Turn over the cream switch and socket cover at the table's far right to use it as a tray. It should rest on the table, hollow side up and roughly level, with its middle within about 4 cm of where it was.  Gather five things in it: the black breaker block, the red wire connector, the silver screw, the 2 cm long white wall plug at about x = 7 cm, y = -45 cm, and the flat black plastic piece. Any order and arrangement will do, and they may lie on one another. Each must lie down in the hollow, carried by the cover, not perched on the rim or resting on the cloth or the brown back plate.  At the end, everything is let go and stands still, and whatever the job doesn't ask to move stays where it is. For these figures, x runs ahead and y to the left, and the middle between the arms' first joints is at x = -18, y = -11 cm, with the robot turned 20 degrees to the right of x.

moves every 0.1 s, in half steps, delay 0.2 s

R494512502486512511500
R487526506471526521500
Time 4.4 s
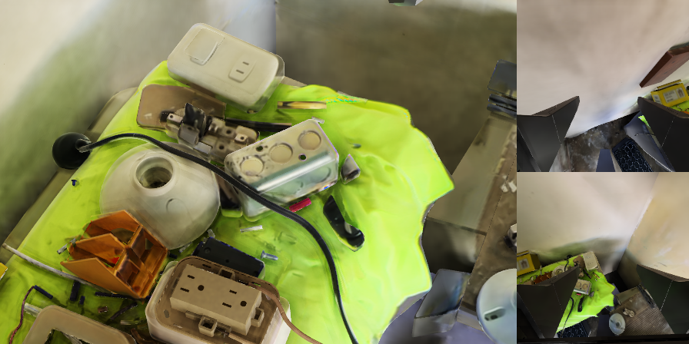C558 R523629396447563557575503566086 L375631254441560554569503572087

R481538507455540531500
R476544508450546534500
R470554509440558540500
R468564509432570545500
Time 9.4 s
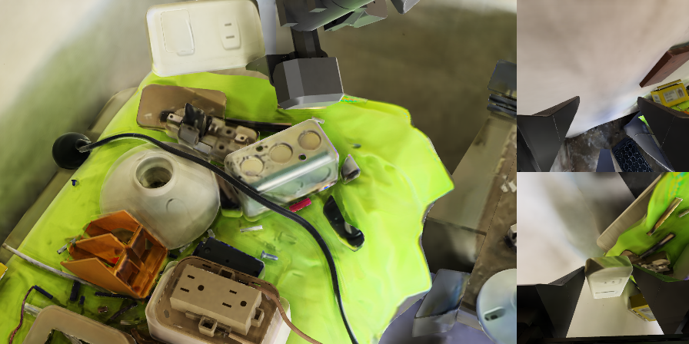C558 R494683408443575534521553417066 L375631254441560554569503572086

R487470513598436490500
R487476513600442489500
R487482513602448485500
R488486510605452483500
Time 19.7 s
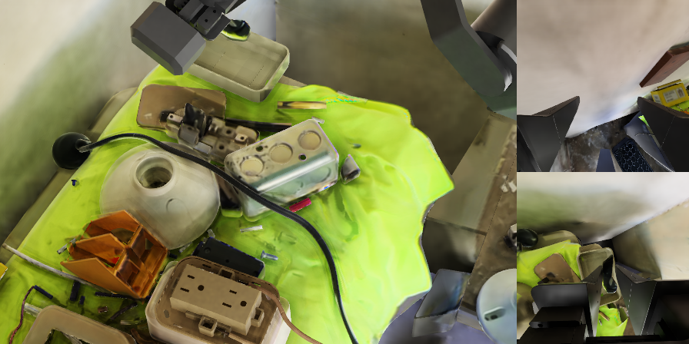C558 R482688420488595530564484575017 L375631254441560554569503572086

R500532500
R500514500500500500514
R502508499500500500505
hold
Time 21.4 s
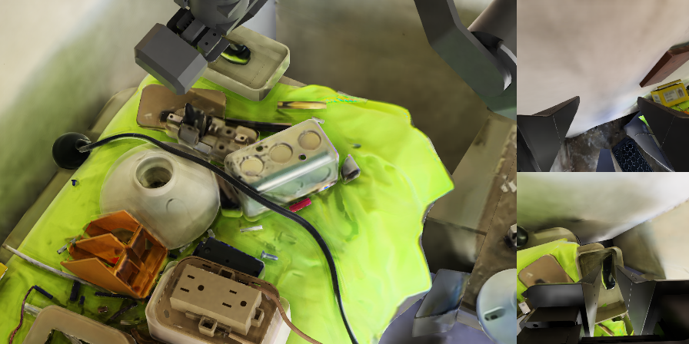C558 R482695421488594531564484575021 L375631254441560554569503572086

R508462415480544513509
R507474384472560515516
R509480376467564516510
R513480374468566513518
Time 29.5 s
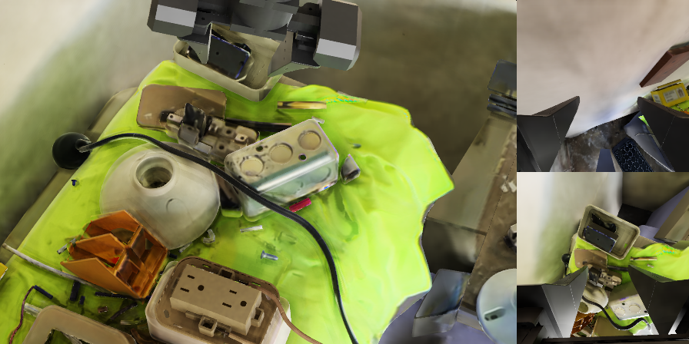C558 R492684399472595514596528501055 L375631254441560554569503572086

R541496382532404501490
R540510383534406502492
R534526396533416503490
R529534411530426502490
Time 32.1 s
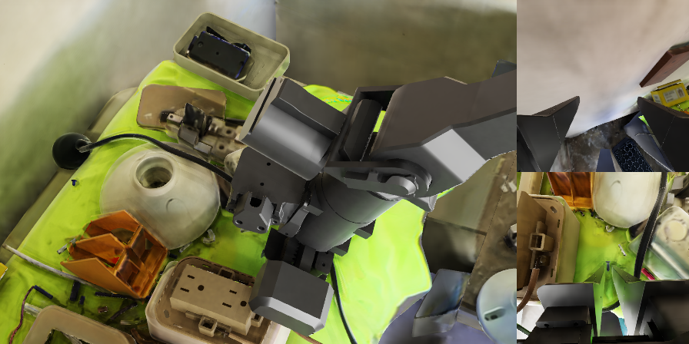C558 R495698358455589508527505596007 L375631254441560554569503572086

hold
hold
R500500500500500500506
hold
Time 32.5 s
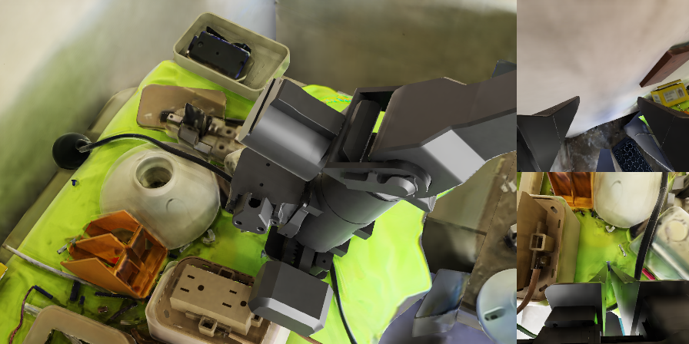C558 R495699358455589508527505596003 L375631254441560554569503572086

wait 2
R511480498
R519462497
R529436508498502497500
R530420521
R513434565496506490500
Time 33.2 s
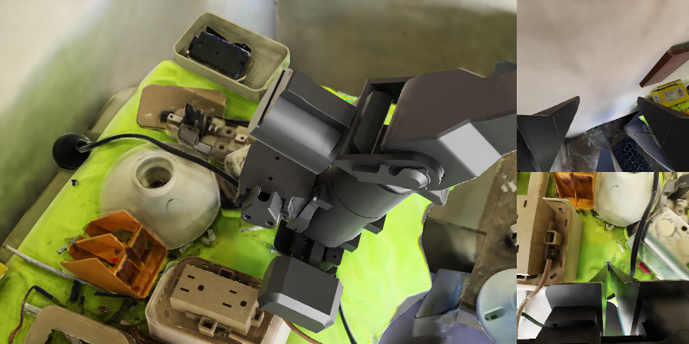C558 R498694357456590507528506596003 L375631254441560554569503572086

R496462602495510484500
R485474623494512480500
R482478622494512480500
R484486621496512479500
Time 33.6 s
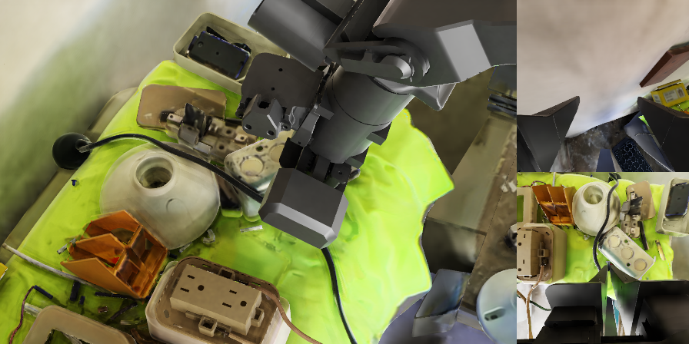C558 R500683372464593506534506594003 L375631254441560554569503572086

R485492623497514481500
R486512617497514481500
R486526608495512482500
R488526583498508485500
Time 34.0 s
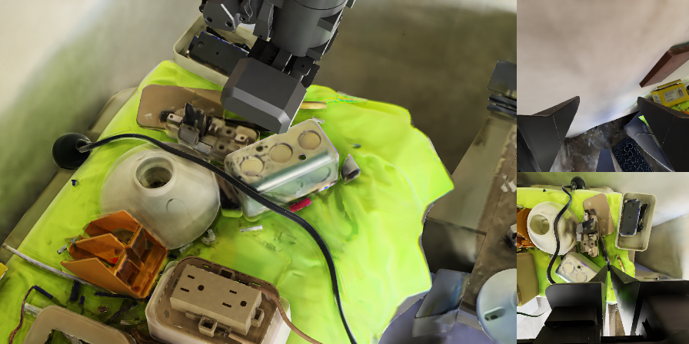C558 R497682396478597505543505590003 L375631254441560554569503572086

R491520557498506489500
R495508527
R499502510
hold
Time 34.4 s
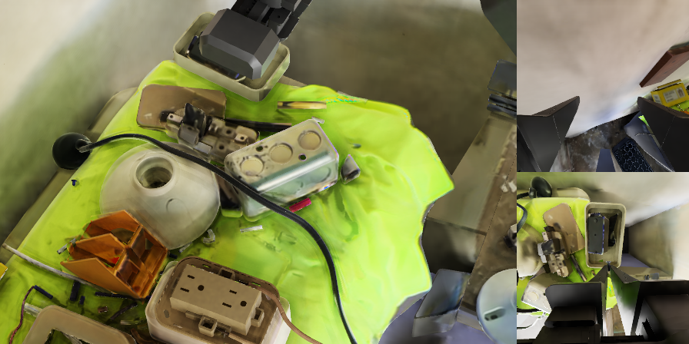C558 R495688411488599504548503588003 L375631254441560554569503572086

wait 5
R498520501
R497540499
R500542500
R500534500
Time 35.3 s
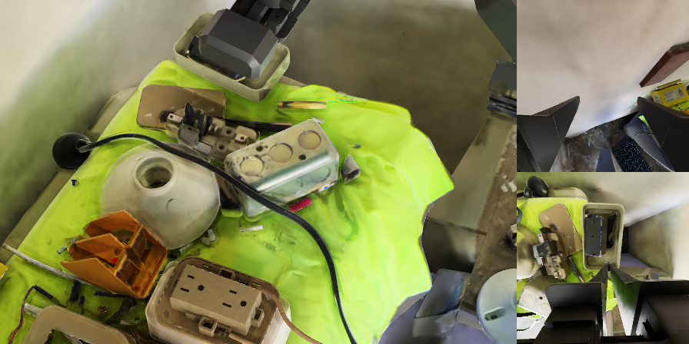C558 R495690412488599504548502588003 L375631254441560554569503572086

R500516500500500500514
R502506499500500500509
hold
hold
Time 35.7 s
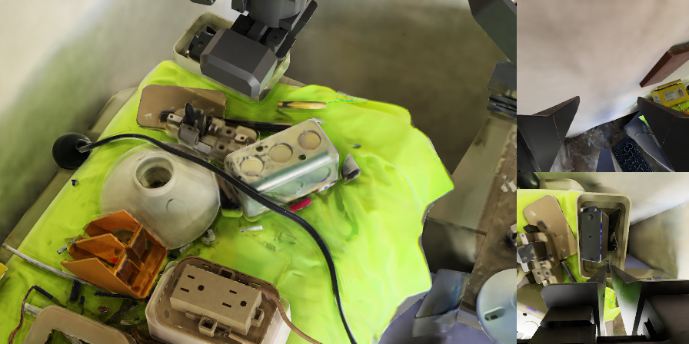C558 R495696412488599504548502588011 L375631254441560554569503572086

R500500500500500500505
hold
hold
hold
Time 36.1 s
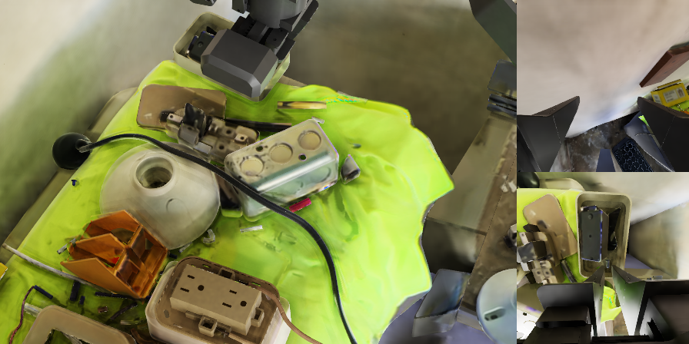C558 R495695412488599504548502588011 L375631254441560554569503572086

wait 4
R500476500
R500448500
R496448467502534499500
R492464432502568496500
R485478405505594497505
R485480398507602500505
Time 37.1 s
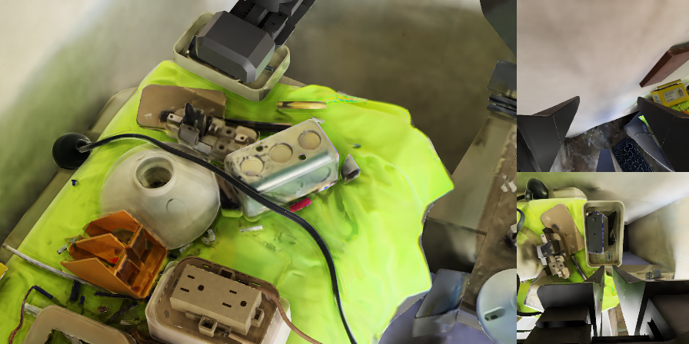C558 R495687408490599506560501580011 L375631254441560554569503572086

R488478394509604504506
R488476394513606506500
R488484394514604508506
R488492394517604508500
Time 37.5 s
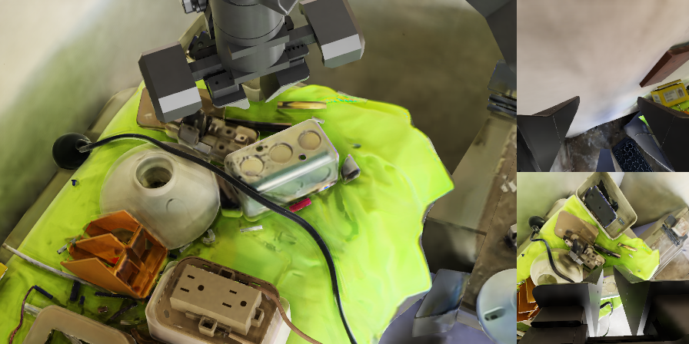C558 R494682388499598519597496523016 L375631254441560554569503572086

R487506404518594510505
R490514417518584510500
R495518439513560509500
R495512458509540506500
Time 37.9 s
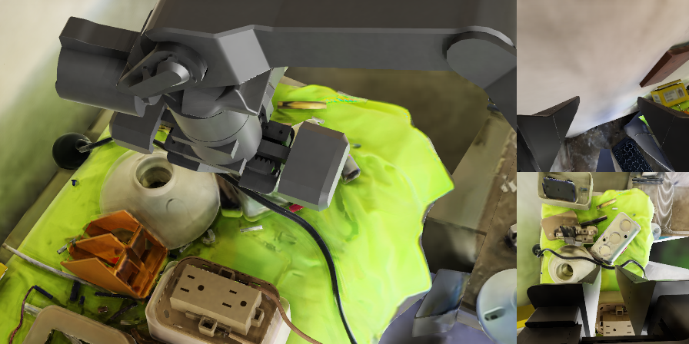C558 R493681367511595530590504456021 L375631254441560554569503572086

R500506481504518502500
R500502493
hold
hold
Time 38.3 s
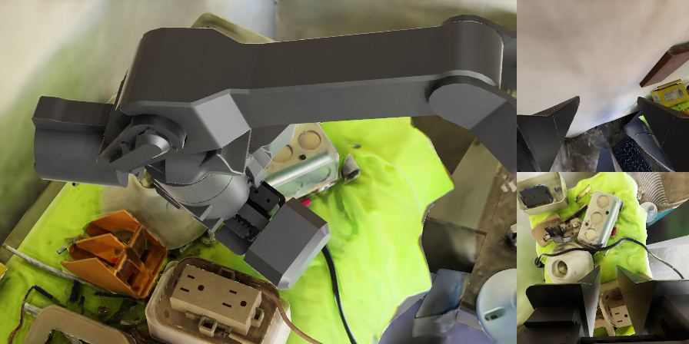C558 R493683359514593533576511436022 L375631254441560554569503572086

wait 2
R506524506500502496500
R510544512496506493500
R512562519497504495500
R508568524
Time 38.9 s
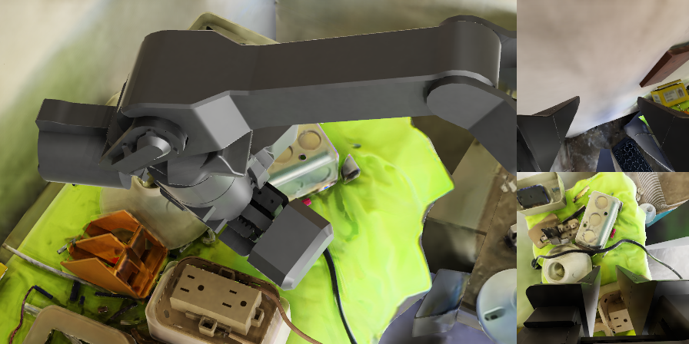C558 R494685360516593532576509435022 L375631254441560554569503572086

R505556518
R501542513
R500524507
R500512504
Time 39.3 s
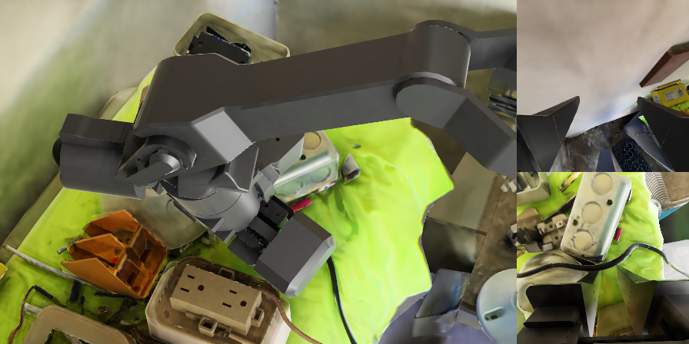C558 R495697363518594531575508434022 L375631254441560554569503572086

R500506500500500500495
R501502502500500500495
R500502500500500500492
R500502500500500500495
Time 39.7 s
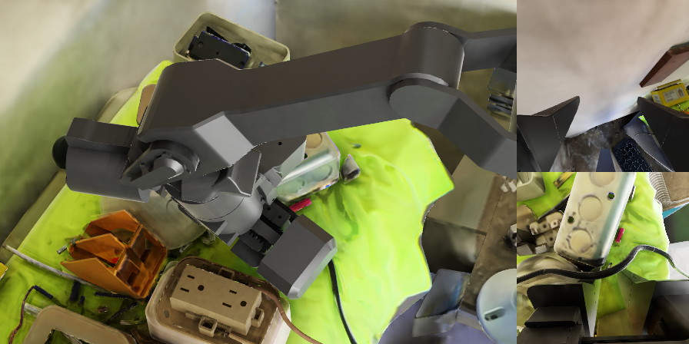C558 R496699364518593531575507434017 L375631254441560554569503572086

R500502500501500497494
R500502500501500497495
R500500500500500500495
hold
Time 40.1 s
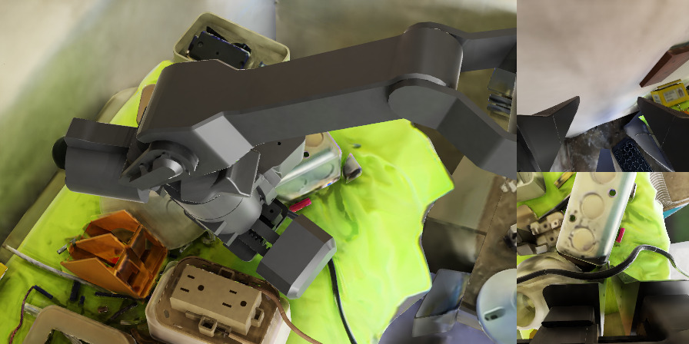C558 R496699364518593531575507434003 L375631254441560554569503572086

hold
hold
R500500500500500500506
hold
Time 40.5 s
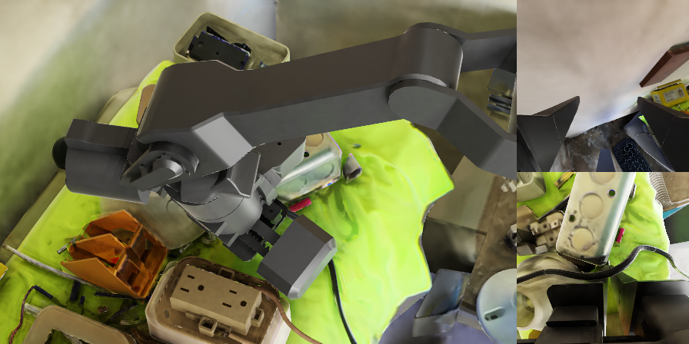C558 R496699364518593531575507434001 L375631254441560554569503572086

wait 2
R496478493
R493454485
R486420481498496501500
R483400480498492501500
R491426523489460498500
R502460563483428492500
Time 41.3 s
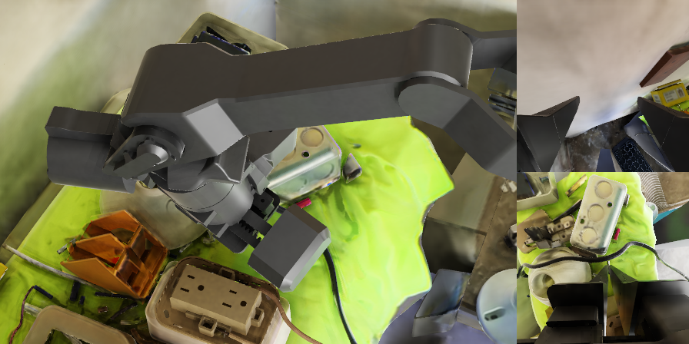C558 R494689362518593531576507435001 L375631254441560554569503572086

R508486595480406491500
R508490599481400493500
R511492600482398495500
R508490603485398498500
